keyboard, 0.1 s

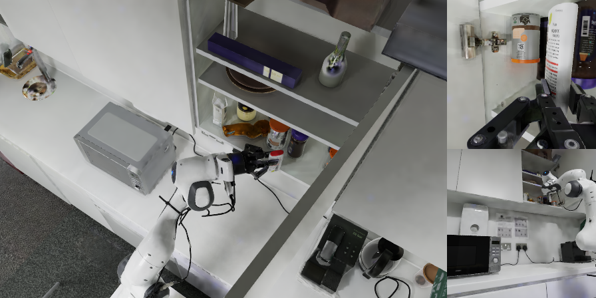R 177 1067 636, 96 13 24, -25 0 97, 24. Camera 1862, 1 85 53, 100 -1 0

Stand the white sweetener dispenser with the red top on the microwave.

> a14 f2 s3 q1 x15
